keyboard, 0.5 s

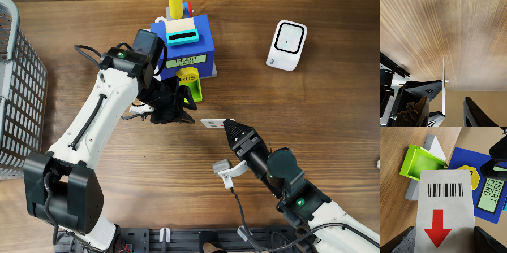R 98 743 220, -54 30 79, -37 -92 10, 53. L -2 721 249, 63 76 -13, 15 4 99, 30. Camera 903, 0 96 29, 100 0 0

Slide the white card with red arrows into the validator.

R> r1 x41
